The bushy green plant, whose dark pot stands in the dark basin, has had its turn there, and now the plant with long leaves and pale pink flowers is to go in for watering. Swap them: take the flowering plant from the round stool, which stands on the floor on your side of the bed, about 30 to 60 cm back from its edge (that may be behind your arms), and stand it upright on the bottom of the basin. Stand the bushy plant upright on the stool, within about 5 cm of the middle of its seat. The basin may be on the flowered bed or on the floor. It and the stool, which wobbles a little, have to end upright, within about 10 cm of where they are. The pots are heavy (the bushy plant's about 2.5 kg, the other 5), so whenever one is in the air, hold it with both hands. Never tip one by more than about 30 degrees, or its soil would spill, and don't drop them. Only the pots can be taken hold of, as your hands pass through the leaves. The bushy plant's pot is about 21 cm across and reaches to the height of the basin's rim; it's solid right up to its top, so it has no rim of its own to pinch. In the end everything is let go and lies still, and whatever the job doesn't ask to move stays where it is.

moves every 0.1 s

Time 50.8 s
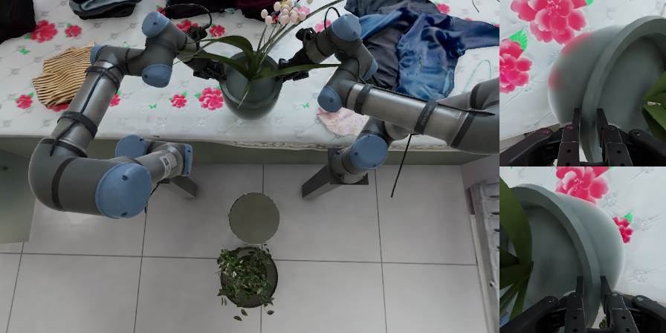C576 R527726391448585500585552499020 L476726392554584499584446500020

R496497500 L503500501
R496496501 L503499501
R496496501 L503499501
R496496501 L503499501
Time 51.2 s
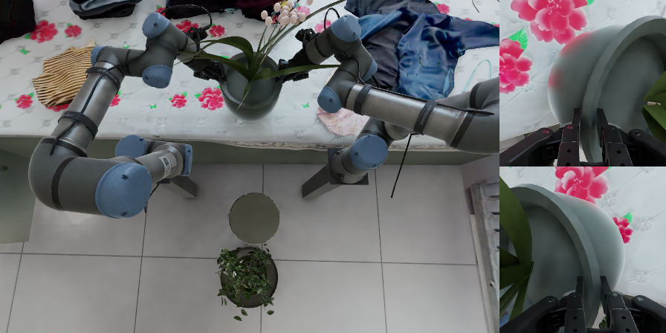C576 R527727391448585500585552499020 L476727391554584499584446500020

R496496501 L503500501
R496497501 L503500501
R496497501 L503500501
R496497501 L503499501
